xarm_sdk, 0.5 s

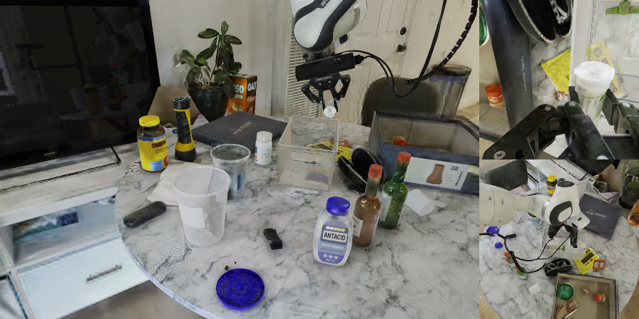R 664 -171 180, -12 -34 -93, 80 53 -29, 28. Camera 149 607 458, 69 -57 -45, -64 -77 0
arm.set_servo_cartesian([663.7, -171.3, 179.7, -162.6, 12.1, 127.1])
arm.set_gripper_position(273)

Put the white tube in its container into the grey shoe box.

arm.set_servo_cartesian([548.9, -298.5, 184.2, -173.3, 11.7, 125.2])
arm.set_gripper_position(3)
